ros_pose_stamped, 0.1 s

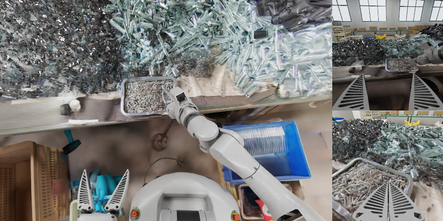R 687 107 25, 68 43 -59, 53 -85 -1, 0. L 340 274 185, 93 4 -36, 4 -100 -1, 119. Camera 360 75 796, 30 3 -95, 3 -100 -2
right_pose: {position: {x: 0.6868, y: 0.1072, z: 0.0250}, orientation: {x: -0.857, y: -0.243, z: -0.435, w: 0.128}}
right_gripper: {position: 0.0000}
left_pose: {position: {x: 0.3396, y: 0.2742, z: 0.1846}, orientation: {x: -0.826, y: -0.012, z: -0.563, w: 0.014}}
left_gripper: {position: 0.1189}

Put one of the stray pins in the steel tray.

right_pose: {position: {x: 0.6898, y: 0.1112, z: 0.0262}, orientation: {x: -0.856, y: -0.240, z: -0.441, w: 0.125}}
